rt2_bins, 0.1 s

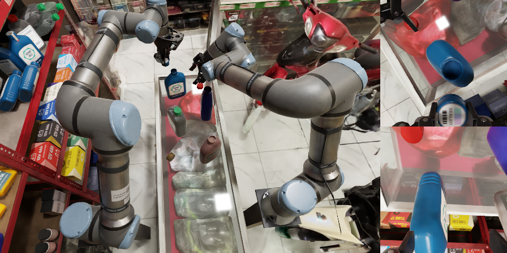R 629 -74 172, -5 60 -80, -100 -9 -1, 88. L 679 50 245, 0 0 -100, -87 50 0, 38. Camera -113 -11 1025, 47 -3 -88, -9 -100 -2

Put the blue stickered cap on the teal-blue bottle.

0 138 133 123 138 131 140 0 128 128 128 128 128 128 255
